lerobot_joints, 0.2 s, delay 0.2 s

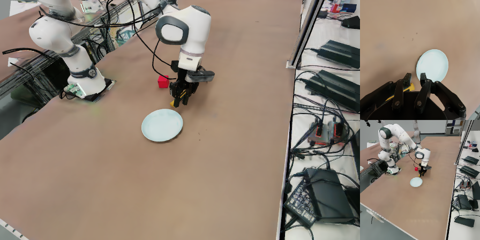R joints 6 25 -2 -114 -18 126 48, 553 -15 78, -18 -30 -94, -47 -81 35, 27. Camera 848 -537 646, -34 57 -75, 91 41 -11
{"j1.pos": 6.5, "j2.pos": 25.3, "j3.pos": -1.8, "j4.pos": -113.8, "j5.pos": -18.1, "j6.pos": 125.8, "j7.pos": 48.2, "grip.pos": 43}

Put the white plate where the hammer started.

{"j1.pos": 5.6, "j2.pos": 27.9, "j3.pos": -2.2, "j4.pos": -115.5, "j5.pos": -19.1, "j6.pos": 130.3, "j7.pos": 48.5, "grip.pos": 42}
